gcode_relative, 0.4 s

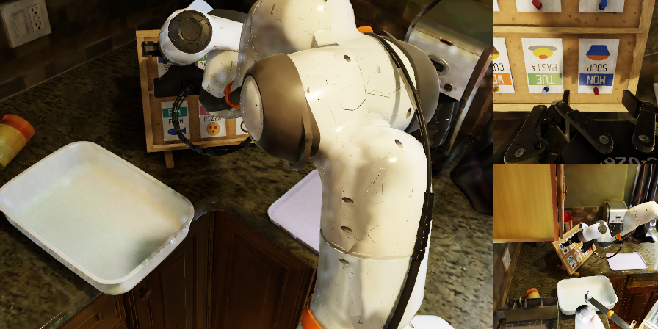R 752 274 234, 80 15 -58, -19 98 0, 75. Camera -255 192 837, 73 -8 -68, -4 -100 8

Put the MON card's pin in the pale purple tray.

G91 G1 X0.2 Y-0.2 Z0.7 A0.0 B0.0 C0.0 S75.1
